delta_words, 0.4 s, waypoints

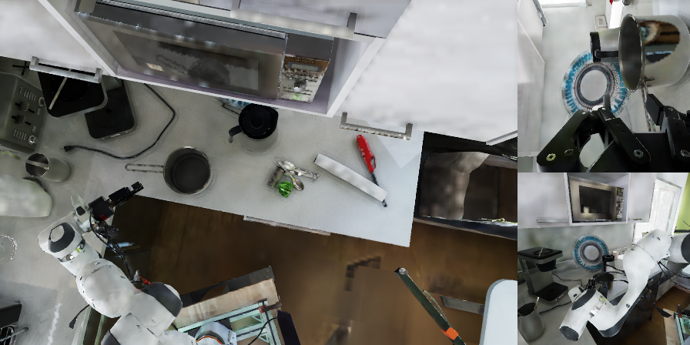R -401 1314 133, 82 12 56, -14 99 0, 50. Camera 1467, 0 99 14, 100 0 0

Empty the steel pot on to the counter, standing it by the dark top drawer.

R right 2 up 2 near 2 tipaway 0 close 1
